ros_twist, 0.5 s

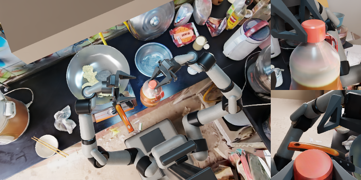R 310 -21 447, -25 94 -23, 97 24 -3, 35. L 339 58 426, -45 -89 -3, -89 46 -1, 89. Camera 127 155 1231, 24 -12 -96, -45 -89 0

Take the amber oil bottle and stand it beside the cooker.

right_twist: {linear: {x: -0.003, y: 0.000, z: 0.002}, angular: {x: 0.00, y: 0.00, z: 0.02}}
right_gripper: {position: 0.000}
left_twist: {linear: {x: 0.000, y: 0.000, z: 0.000}, angular: {x: -0.02, y: 0.00, z: 0.01}}
left_gripper: {position: 0.090}
